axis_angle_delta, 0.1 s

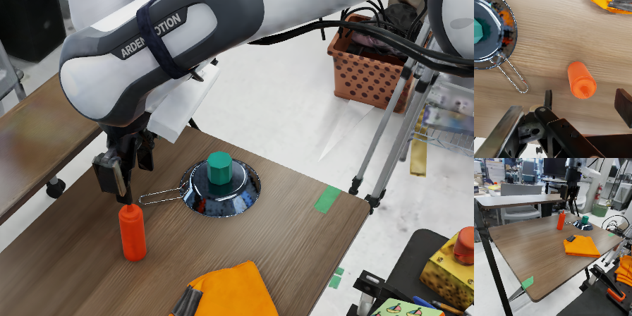R 681 -30 144, -2 4 -100, -27 96 4, 66. Camera 218 393 813, 40 -58 -71, -82 -57 0

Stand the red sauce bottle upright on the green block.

position: 0.7 0.9 -0.7; rotation: 0.96 -0.04 -0.27 1.9; gripper: 6.6
